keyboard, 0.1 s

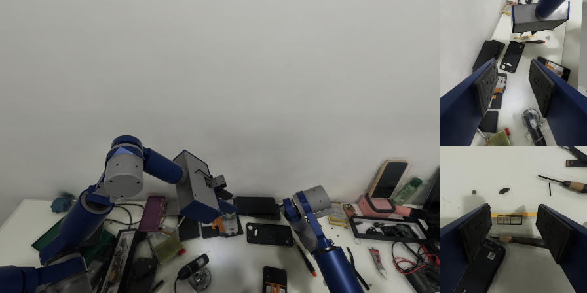R 301 705 330, 44 88 17, 37 -1 -93, 50. L 26 479 323, 62 77 16, 26 0 -97, 35. Base. Camera 748, 0 66 75, 100 0 0

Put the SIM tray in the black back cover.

R> f1 w1 x1 L> x1
